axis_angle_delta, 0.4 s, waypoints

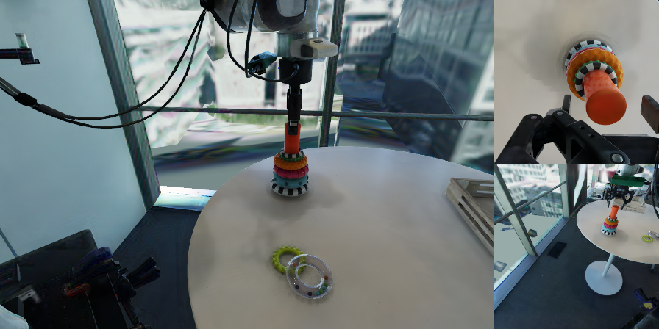R 684 11 183, 1 0 -100, 73 69 1, 75. Camera 204 -418 428, 53 70 -48, 78 -62 -3

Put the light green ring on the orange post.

position: -3.4 -3.1 6.3; rotation: 0.01 0.13 -0.99 5.7; gripper: 8.4
